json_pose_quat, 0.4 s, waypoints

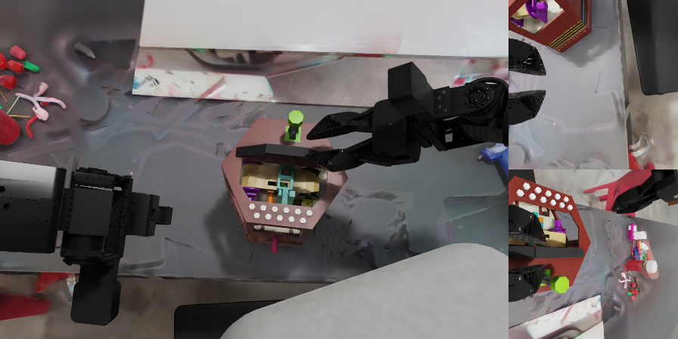R 396 -50 272, 12 76 -64, 99 -16 0, 28. L 310 214 224, 20 -5 -98, 17 99 -1, 18. Camera 151 56 914, 31 -2 -95, -5 -100 0
{"right": {"position": [0.396, -0.050, 0.272], "rotation": [0.276, -0.689, -0.586, -0.325], "gripper": 0.028}, "left": {"position": [0.310, 0.214, 0.224], "rotation": [0.102, 0.085, 0.991, -0.014], "gripper": 0.018}}

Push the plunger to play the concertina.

{"right": {"position": [0.397, -0.029, 0.248], "rotation": [0.276, -0.689, -0.587, -0.324], "gripper": 0.029}}
